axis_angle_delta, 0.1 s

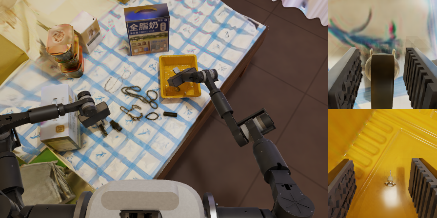R 782 -99 49, 50 35 -79, 57 -82 0, 36. L 499 292 34, -4 -3 -100, 56 -83 0, 29. Camera -31 -48 1345, 43 1 -90, 1 -100 0

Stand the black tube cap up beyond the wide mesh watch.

right position: 0.0 0.0 0.0; gripper: 3.7
left position: 0.0 0.0 0.9; rotation: -0.06 0.99 -0.14 0.1; gripper: 3.0
